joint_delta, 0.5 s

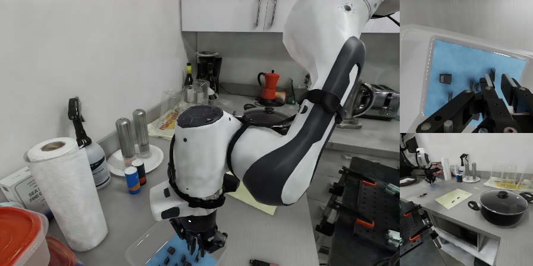R joints 22 42 23 -110 -30 147 -38, 430 441 45, 1 1 -100, -97 -23 -1, 18. Camera 259 645 495, 56 -69 -47, -77 -63 1

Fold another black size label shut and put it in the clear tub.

R421388554426550456441502
